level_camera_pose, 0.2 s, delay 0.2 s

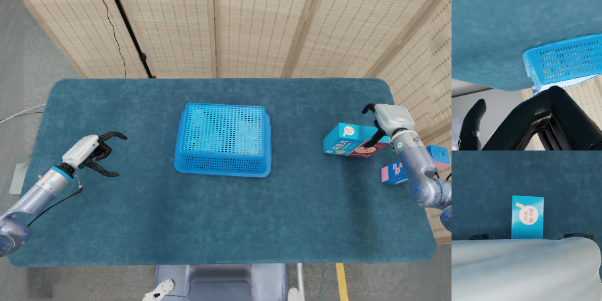R 439 668 345, -28 95 13, 12 -10 99, 100, tips -12 71 137, -19 158 139, -24 80 87, -36 83 68, -53 81 63. L -318 692 262, 85 52 -1, 13 -19 97, 101, tips 5 65 139, 17 156 140, 23 76 89, 35 81 71, 51 82 61. Camera 840, 1 93 38, 100 -1 0
R610667336472595513512490599100t500500500i500500500m500500500r500500500l500500500 L421673315585552499513481597101t500500500i500500500m500500500r500500500l500500500

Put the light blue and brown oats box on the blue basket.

R614667336475596512516492598105t500501500 L420673316585553500512481597105
